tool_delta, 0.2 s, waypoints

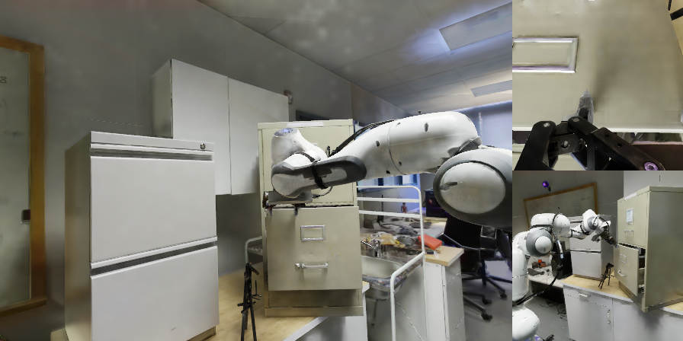R 96 135 930, 2 77 64, -100 0 3, 79. Camera 542, 0 -4 100, 100 4 0

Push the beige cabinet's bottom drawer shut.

R463500530500499501500
